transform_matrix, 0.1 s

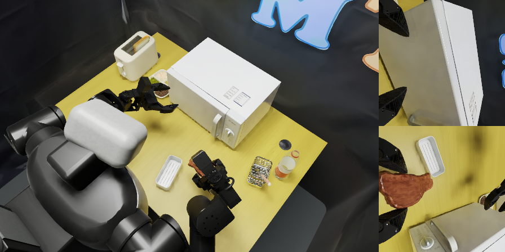R 335 -113 216, 31 54 -78, 95 -22 23, 66. L 522 221 186, 85 -33 -41, -39 -92 -9, 92. Camera 16 -332 1194, 37 34 -86, 67 -74 -1
right matrix: 0.049 0.948 0.313 0.335 0.811 -0.221 0.541 -0.113 0.583 0.228 -0.780 0.216; gripper: 0.066
left matrix: 0.344 -0.392 0.853 0.522 -0.237 -0.916 -0.325 0.221 0.909 -0.090 -0.408 0.186; gripper: 0.092

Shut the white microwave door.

right matrix: 0.050 0.948 0.313 0.335 0.811 -0.221 0.541 -0.113 0.583 0.227 -0.780 0.216; gripper: 0.026
left matrix: 0.318 -0.390 0.864 0.527 -0.196 -0.919 -0.342 0.146 0.927 -0.060 -0.369 0.179
